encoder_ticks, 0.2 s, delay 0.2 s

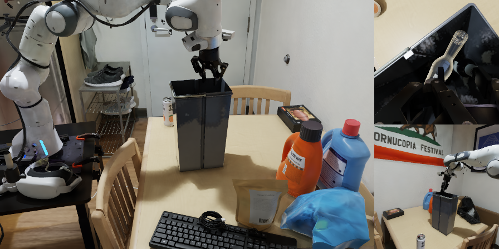R joints -15 31 -10 -68 23 98 101, 688 -200 374, 14 28 -95, 78 -62 -7, 42. Camera 356 -1301 850, 19 84 -50, 98 -22 -1
1875,2397,1930,1272,2308,3158,3192,42

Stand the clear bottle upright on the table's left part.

1893,2393,1937,1129,2317,3301,3140,43
